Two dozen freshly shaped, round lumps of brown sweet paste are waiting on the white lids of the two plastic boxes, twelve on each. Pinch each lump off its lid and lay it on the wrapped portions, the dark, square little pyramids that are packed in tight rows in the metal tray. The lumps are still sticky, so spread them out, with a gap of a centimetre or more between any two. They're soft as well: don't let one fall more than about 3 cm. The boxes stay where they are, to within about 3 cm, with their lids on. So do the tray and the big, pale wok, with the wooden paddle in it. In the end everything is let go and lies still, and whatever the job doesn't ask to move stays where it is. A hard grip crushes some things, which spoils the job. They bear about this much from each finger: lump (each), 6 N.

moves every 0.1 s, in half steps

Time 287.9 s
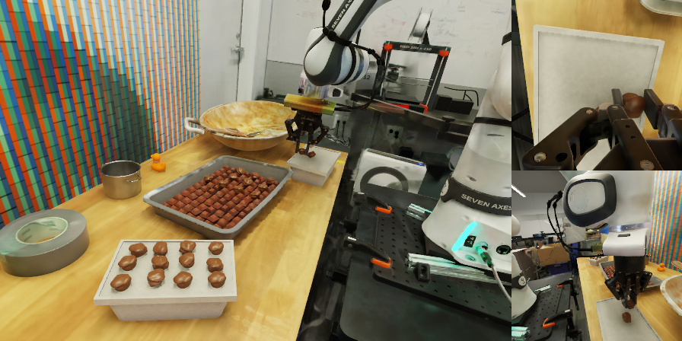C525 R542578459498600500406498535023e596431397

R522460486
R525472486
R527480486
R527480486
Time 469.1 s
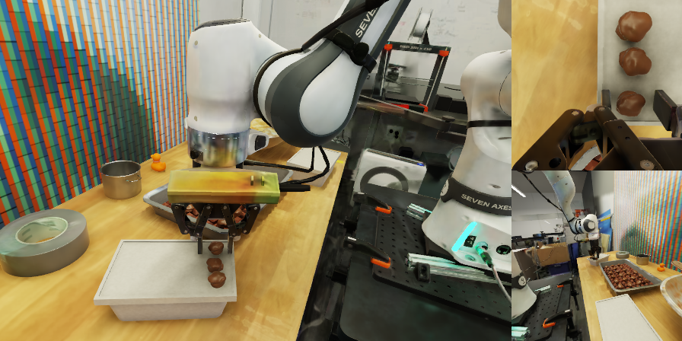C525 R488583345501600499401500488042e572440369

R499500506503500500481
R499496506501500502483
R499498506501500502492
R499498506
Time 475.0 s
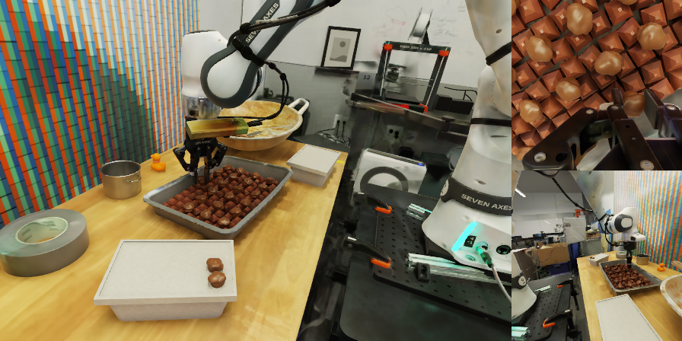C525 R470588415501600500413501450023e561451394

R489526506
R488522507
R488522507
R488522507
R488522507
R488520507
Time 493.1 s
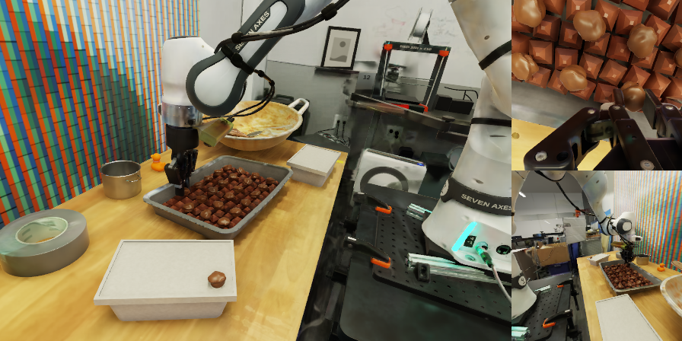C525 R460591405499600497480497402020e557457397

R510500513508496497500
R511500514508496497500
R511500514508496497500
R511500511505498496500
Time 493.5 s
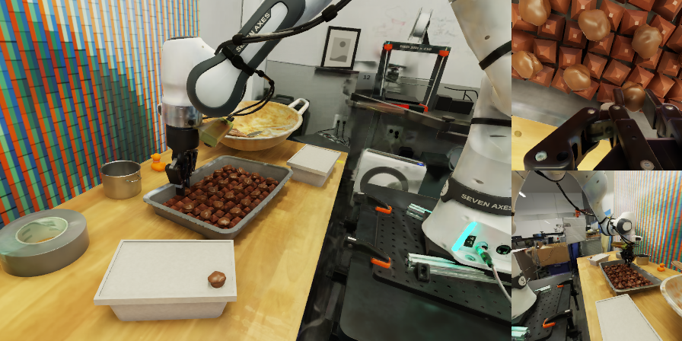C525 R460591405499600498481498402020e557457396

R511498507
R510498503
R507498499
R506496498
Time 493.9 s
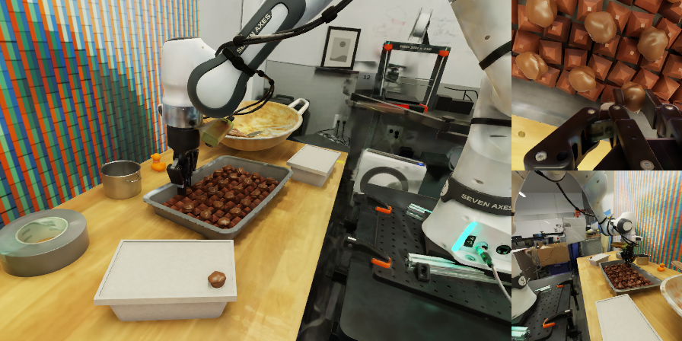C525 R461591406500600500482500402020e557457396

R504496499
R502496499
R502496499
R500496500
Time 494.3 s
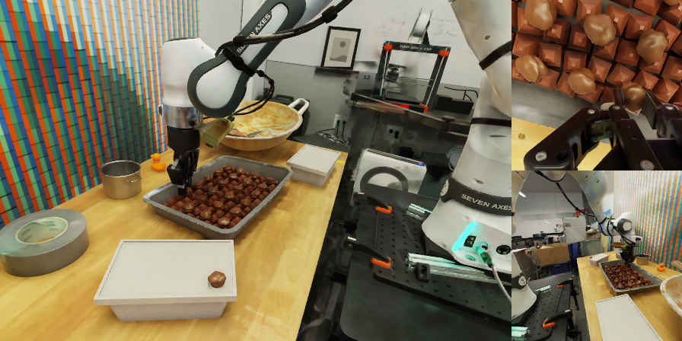C525 R462591406501600500481500402020e557457396

R500496500
R500496500
R500496500
R500496500
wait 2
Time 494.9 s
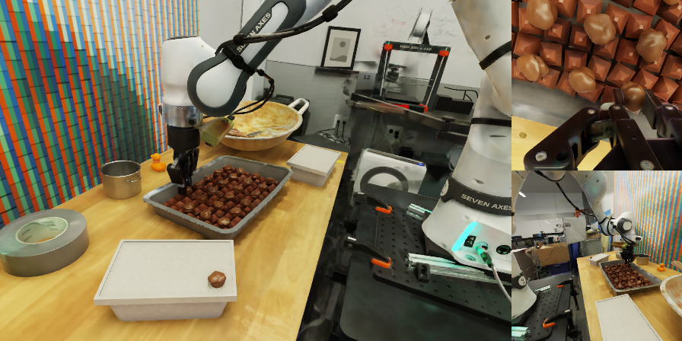C525 R461591406501600500481500402020e557457396

hold
hold
hold
R502500499500500500516
R502500499500500500516
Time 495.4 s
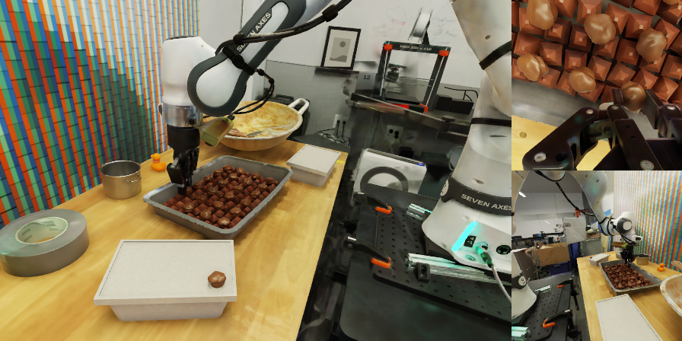C525 R461591406501600500481500402027e557457396

R502500499500500500514
R502500499500500500506
hold
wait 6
R500470500501494502500
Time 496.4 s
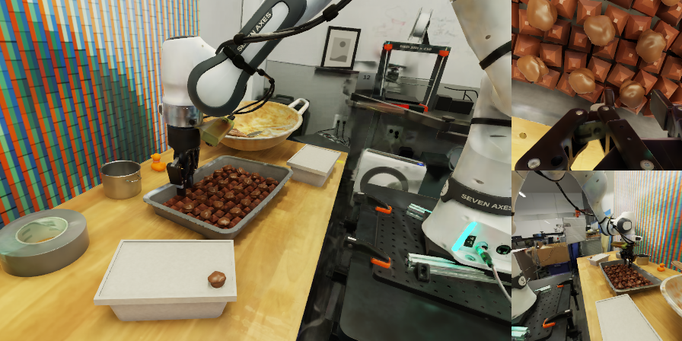C525 R462590406501600500481500402037e558456396

R500438500500488500500
R510410474500482500500
R521394448498478501500
R534418426498478501505
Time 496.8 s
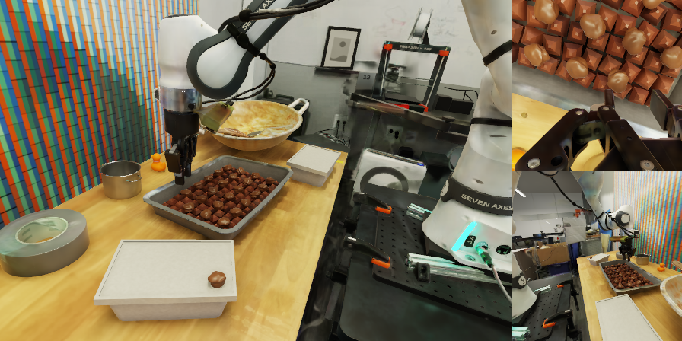C525 R461581404500600501486501401037e561452394

R544448413497480500505
R548476412497482500500
R545494412497482500500
R541498413497484500500
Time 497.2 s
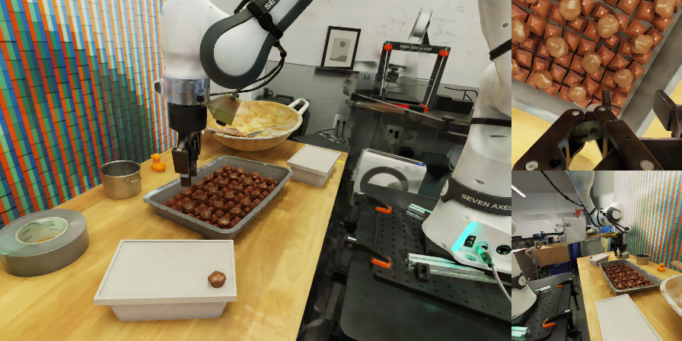C525 R468574389502600501496501400042e567444389

R534498413497486502500
R528494412498486504500
R526492409498488507500
R524492410498488507500
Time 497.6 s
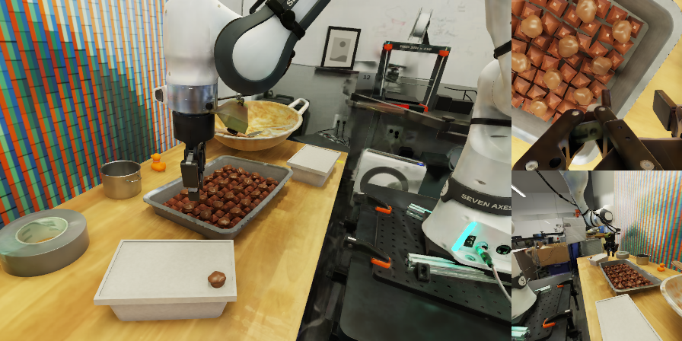C525 R474574375504600501503501400042e570442385

R524492410498488507500
R524492410498488507500
R520492411498488507500
R520490411498488507500
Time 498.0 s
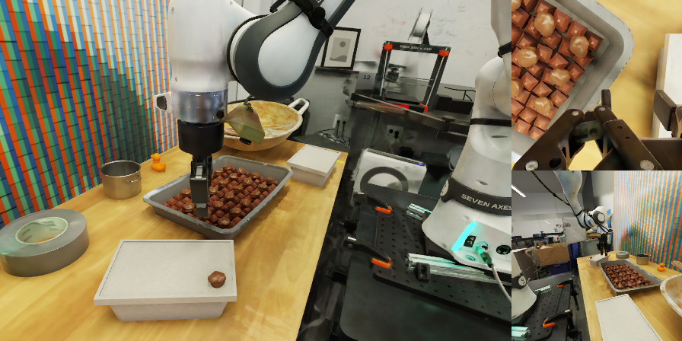C525 R480574361504600501509500400042e572439380

R519490410498488507500
R519490410499488508500
R519492410497488510500
R519494410496488508500
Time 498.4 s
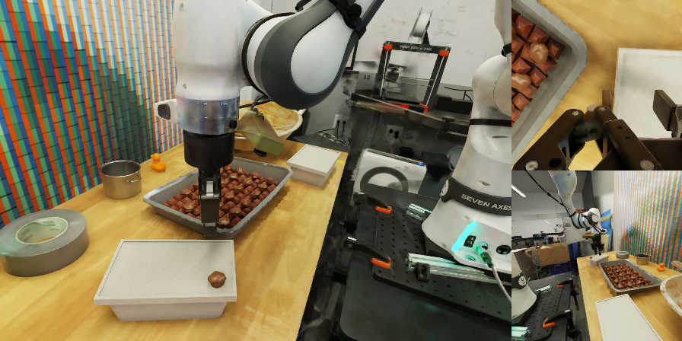C525 R485573348504600501516501401042e574438376

R515496415496488508500
R507496437498492507500
R501500446498494507500
R497502454496494508500
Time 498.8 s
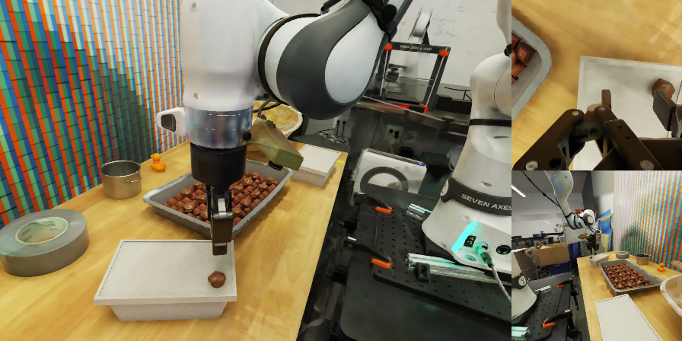C525 R489574339504600502520501402042e575437374

R494506456496494508500
R494506459495496506500
R491506462495496506500
R489506466495496506500
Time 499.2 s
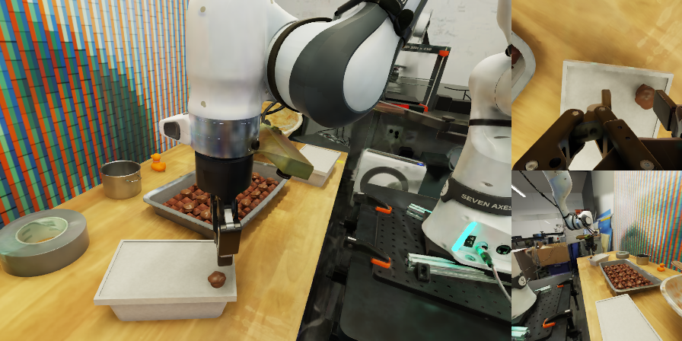C525 R492575334503600502523501403042e575437372

R485506468495496506500
R485506468495498506500
R485508468495498506500
R484508467495498506500
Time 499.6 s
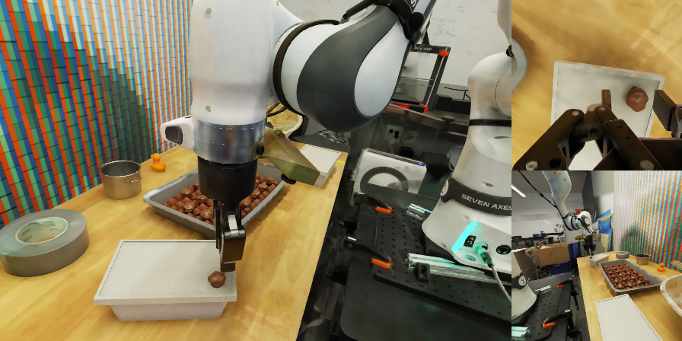C525 R493575332503600503524502403042e575437371

R484508472494498505500
R480506478494500505500
R478506482494500505500
R477506483494500505500
R477506483494500505500
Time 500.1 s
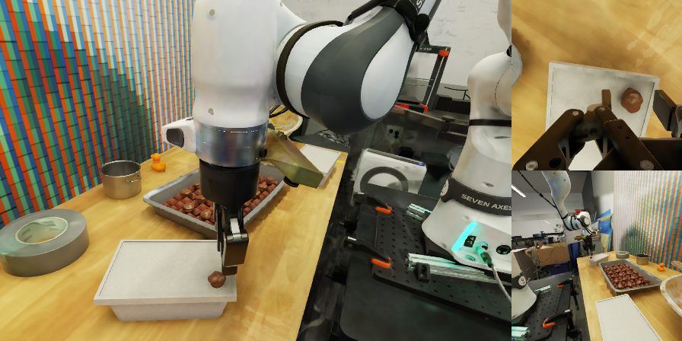C525 R493575330503600503525502403042e575437371

R477506483494500505500
R481506485494500505500
R484506489
R488504491
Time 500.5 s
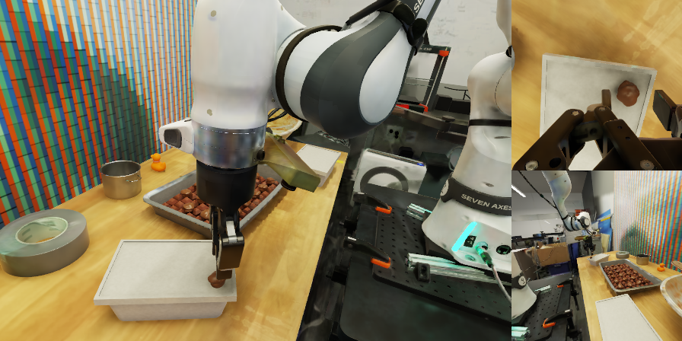C525 R492576329500600500525500403042e574438371

R492502496
R493500498
hold
hold
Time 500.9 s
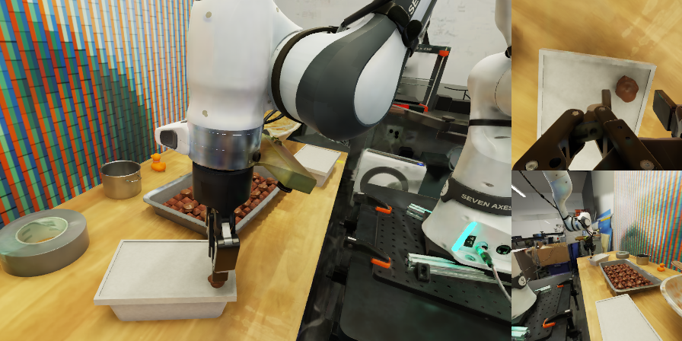C525 R490576328500600500525500403042e573438371

hold
R502498503
R502498503
R502498503
R502498503
R502498503
R504498502
R504500502
R504500502
R504500502
R504500502
R504500502
R497514502
R490530503500500503500
R490542503
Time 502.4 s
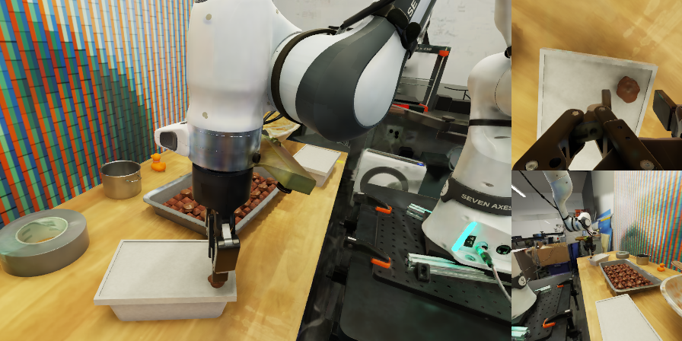C525 R490577328500600500526500403042e573439371

R488552501
R496542498498502501500
R504530495499502498500
R499516493500504500479
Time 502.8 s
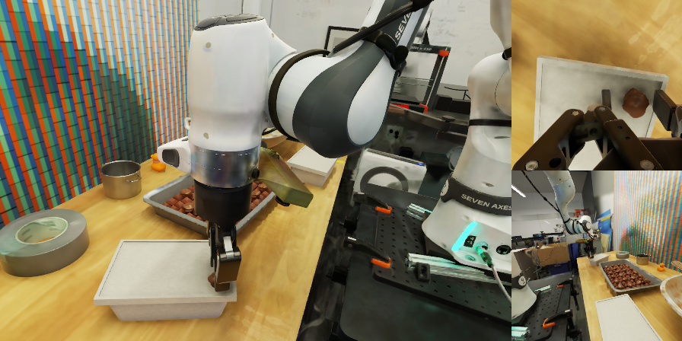C525 R491582329501600500526500403040e570441372

R495506491500504503479
R494502492500504503481
R492502493500502503490
R492502493
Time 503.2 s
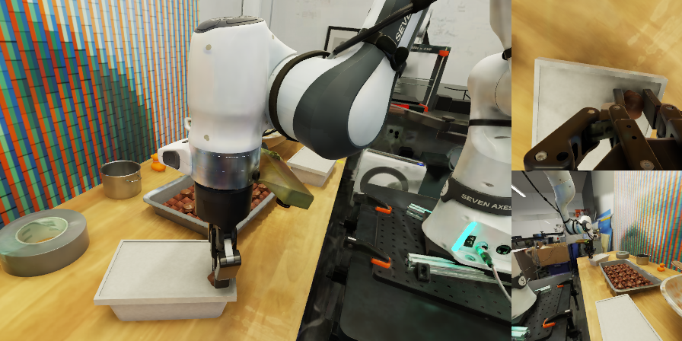C525 R492583329501600500526500403020e569441372

R492502493
R492502496
R492502496
R493502498
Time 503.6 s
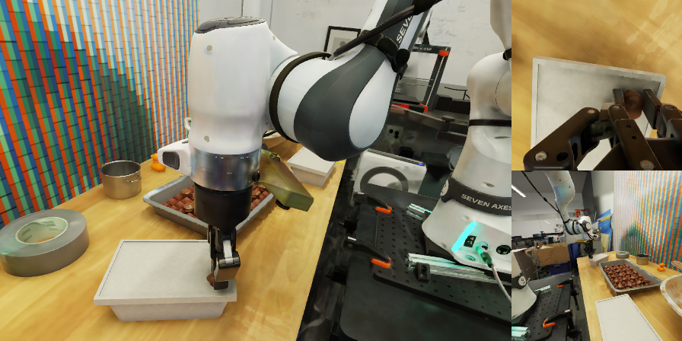C525 R491583329501600500525500403021e569441371

R496502498
hold
hold
R498490501
R500476500
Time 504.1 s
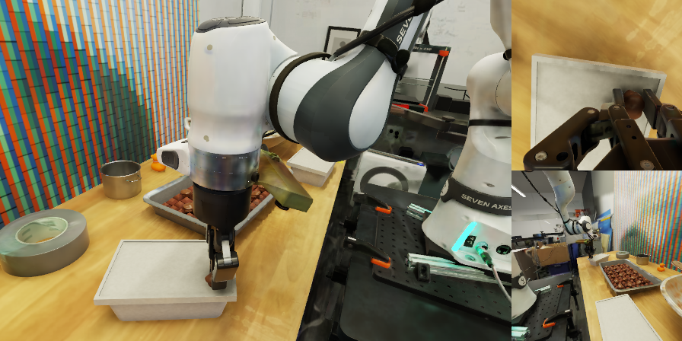C525 R490583328500600500525500403021e570441371

R500458500
R504440502
R510446503
R516456505
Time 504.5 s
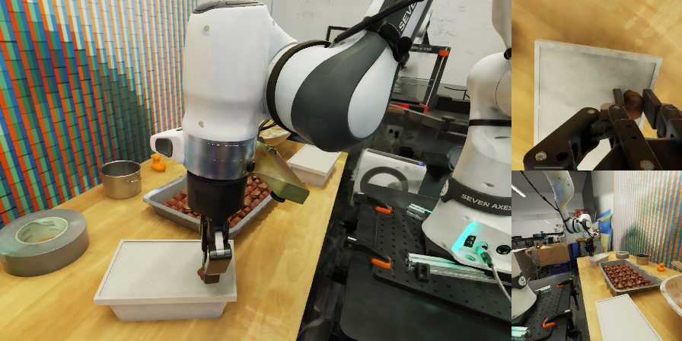C525 R488579328498600500525500403021e571440371

R523468507501500494500
R523480507499500493500
R526484508499500493500
R522486508499498493500
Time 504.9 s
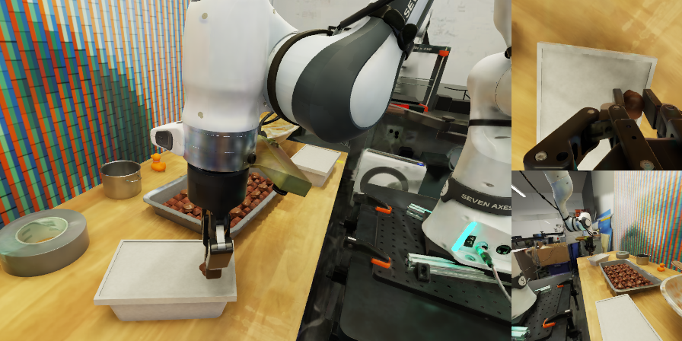C525 R489576328499600500524500403021e573439371

R516488508
R512492506
R507498502
hold
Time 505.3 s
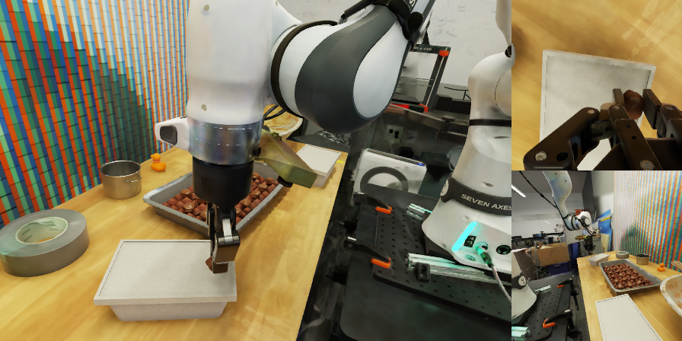C525 R491575329501600500525500403021e574438371

hold
R496502498
R494502499
R494502499
R494502499
R493502498
R493502498
R495502496
R495502496
R495502496
R495502496
R496502498
R496502498
R496502498
R499504498
R499504498
R499504498
R485504527500506500500
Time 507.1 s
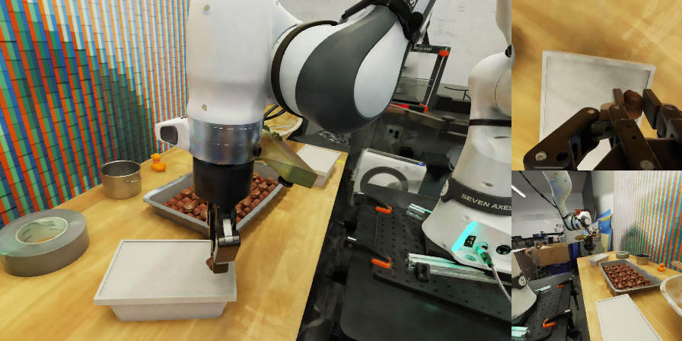C525 R491575329501600500525500403021e574438372

R472504552500512500500
R472502552500510500500
R467502566500512500500
R466504570500512500500
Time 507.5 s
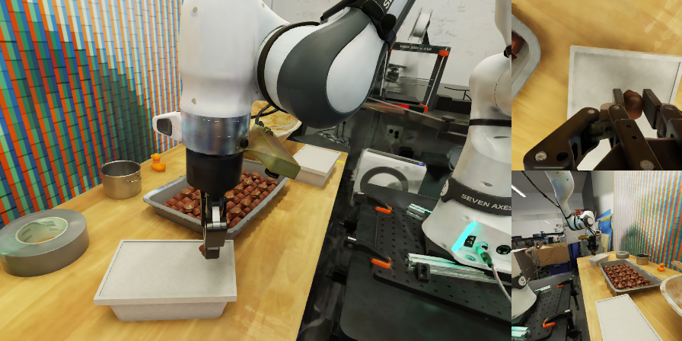C525 R487575336500600500520500402021e573438373

R463504577500512500500
R461504583499512498500
R458504586499512498500
R458504586499512498500
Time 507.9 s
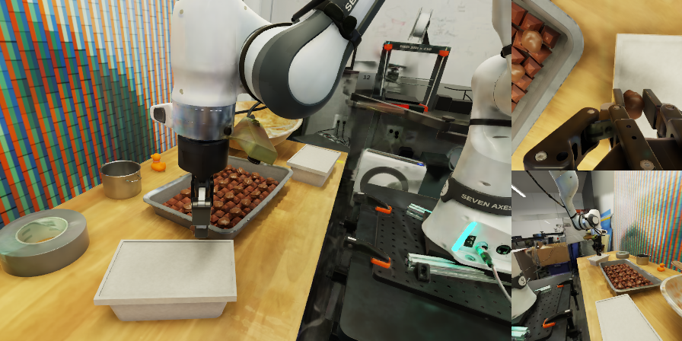C525 R480575350499600500513500401021e572440377

R459504585499512498500
R461504583499512498500
R461502583500512497500
R461502583499512496500
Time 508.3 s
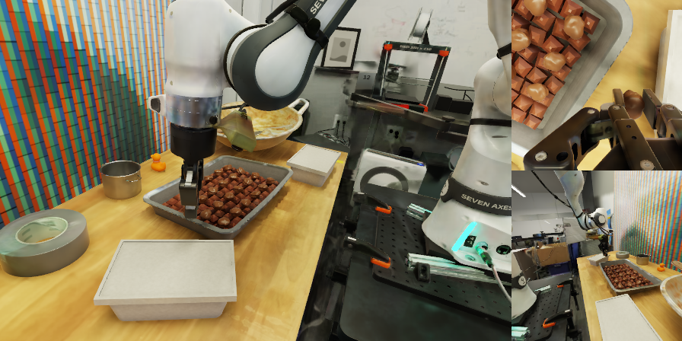C525 R474576363498600500506500400021e569442381

R461502583499512496500
R461504583499512496500
R462504585501512494500
R462504585499512493500
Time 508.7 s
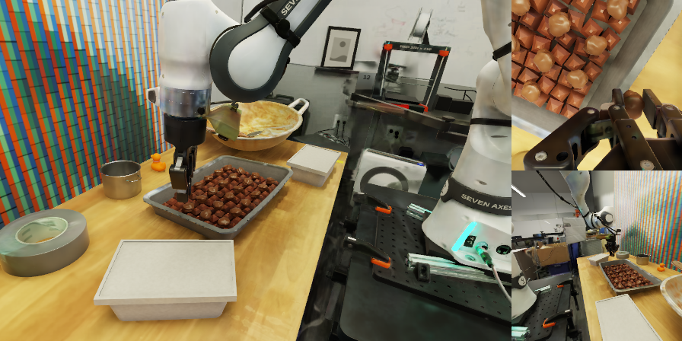C525 R468576375498600500501500400021e567444385

R463504582499512493500
R461516581498512494500
R461526581498514494500
R465534575498512494500
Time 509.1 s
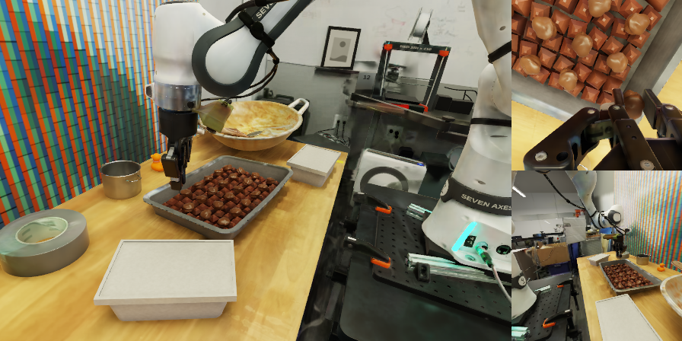C525 R461577390498600501493500400021e563448389

R476528551498508494500
R482538529499504496500
R487542513
R488544507499500498500
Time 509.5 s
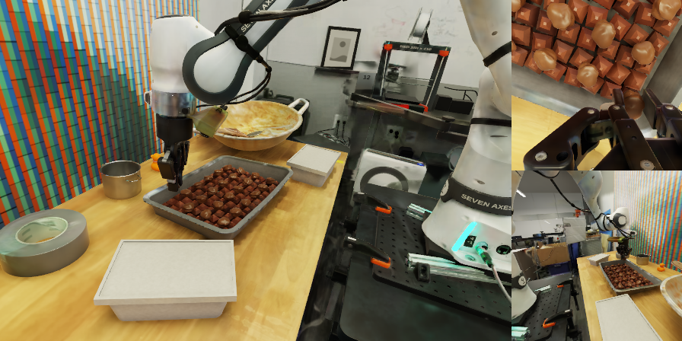C525 R458583395499600500490500400021e559453392

R488542507
R488530507
R489526506
R492522503
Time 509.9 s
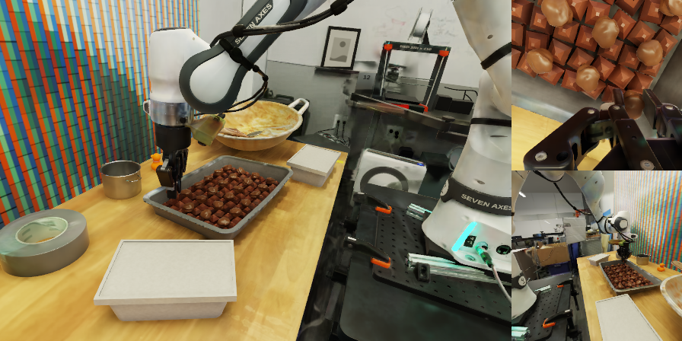C525 R457588396499600499490499401021e557456393

R495522504
R495522504
R501518502
R507512499503500498500
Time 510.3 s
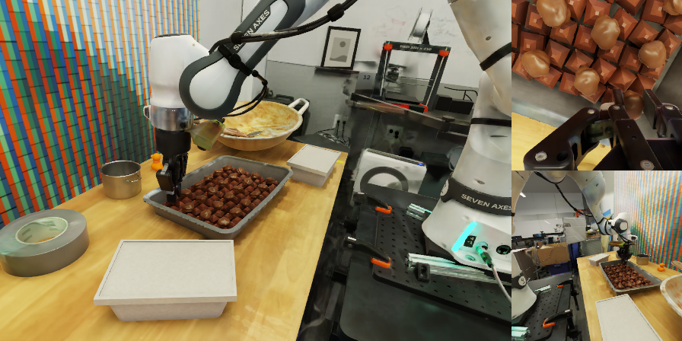C525 R457590396499600498490498401021e556458394

R509506498
R507502499
R508500501
R507500502
R507500502
R507500502
R507500502
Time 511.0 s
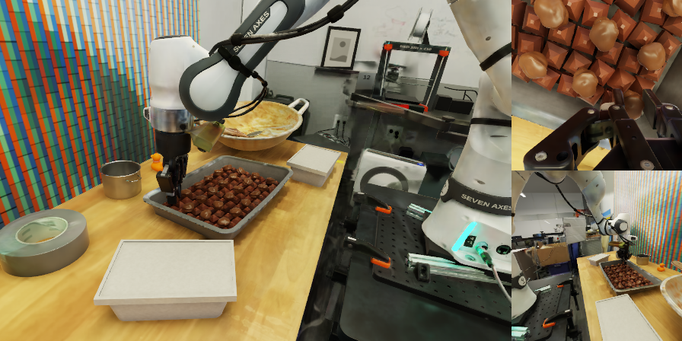C525 R458591395500600498490498401021e555458393

R507500502
R507500502
R507500502
R507498502
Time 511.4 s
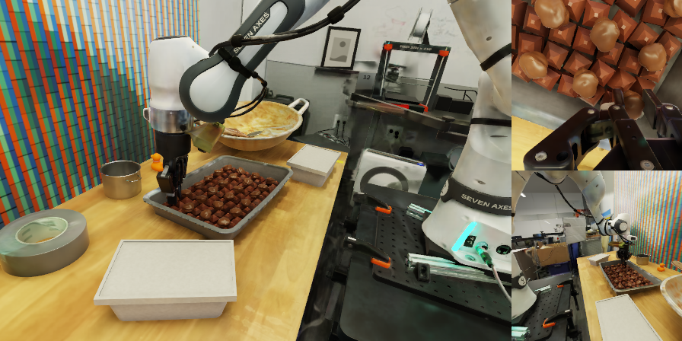C525 R458591395500600499490499400021e555458393

R507498502
R506498501
R506498501
R504498499
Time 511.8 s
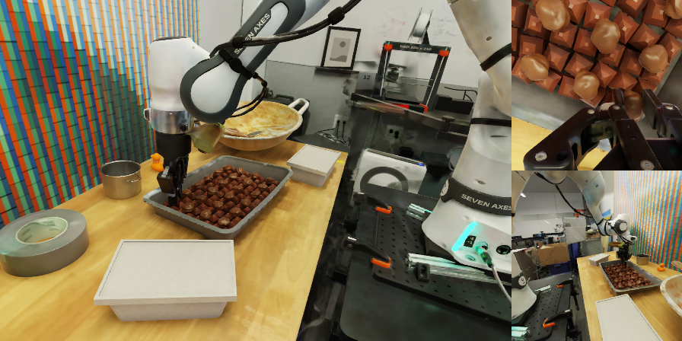C525 R458591395500600500490500401021e555458393

R504496499
R503496500
R503496500
R503496500
R503496500
R503496500
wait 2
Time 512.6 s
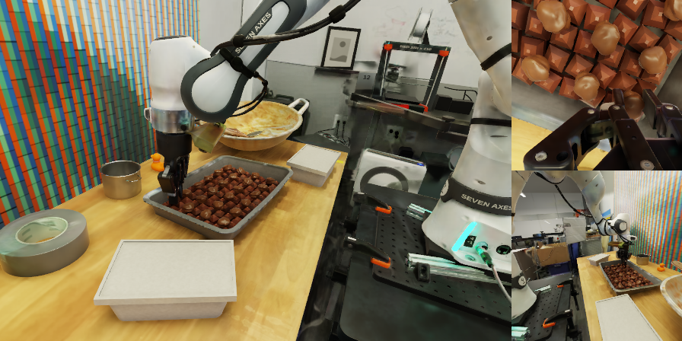C525 R458591395500600500490500401021e556458393

hold
hold
hold
R500502500500500500514
R498500501500500500514
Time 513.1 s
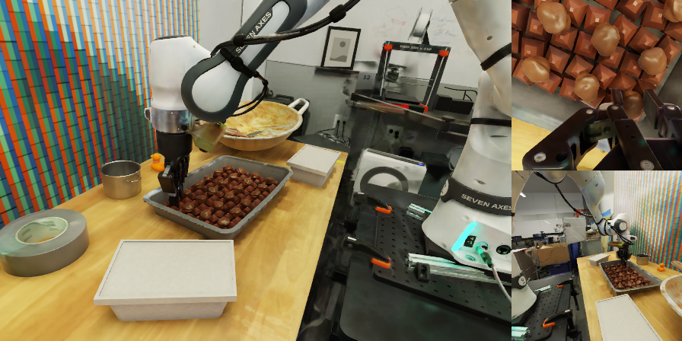C525 R459591395500600500490500401027e556457393

R498500501500500500512
hold
hold
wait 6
R499468498500508500500
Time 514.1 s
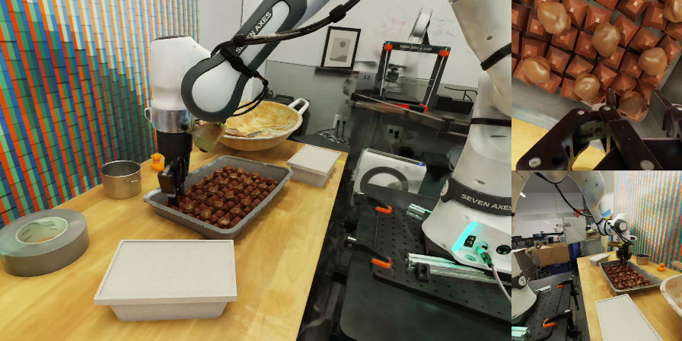C525 R459590396501600500489500401035e556457393

R499434498500516500500
R505390496500524500500
R511358489498528501500
R524340476497530500540
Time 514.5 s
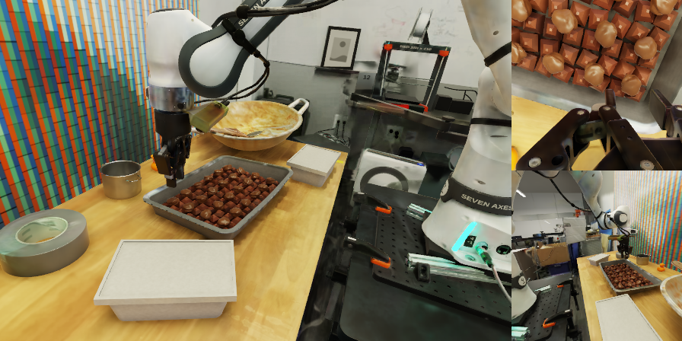C525 R458577397501600502479502402036e561451391

R540338464496530501540
R552344457496530501540
R560350456496530501535
R561354455496532501528
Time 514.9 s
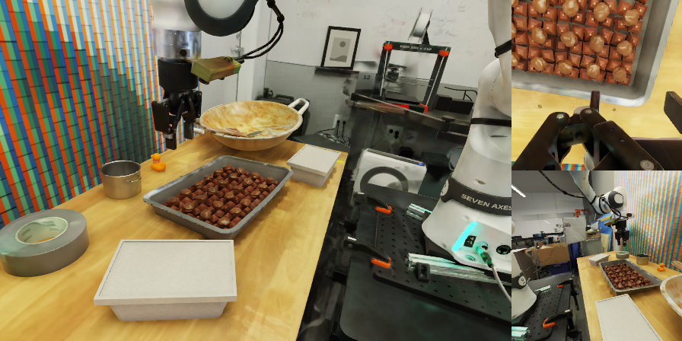C525 R462555394501600502466502406061e571441387

R560356456494532502520
R543400464494522502512
R528446471494512502500
R516488478493506501500
